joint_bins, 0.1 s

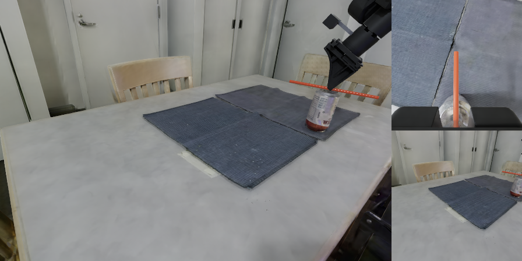R joints -30 115 98 -49 -24 -40, 412 -189 141, 53 16 -84, 27 -96 -1, 6. Camera 198 513 310, 66 -59 -47, -65 -76 4

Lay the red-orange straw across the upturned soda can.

128 128 127 129 128 128 0
